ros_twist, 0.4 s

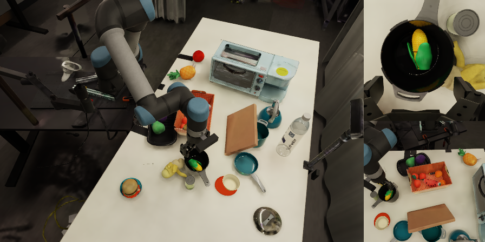R 629 -278 155, 0 -1 -100, -52 -86 1, 78. Camera 773 -769 1056, -23 55 -80, 92 38 0

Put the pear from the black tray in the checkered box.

twist: {linear: {x: -0.227, y: 0.121, z: -0.030}, angular: {x: -0.17, y: -0.01, z: -0.04}}
gripper: {position: 0.078}
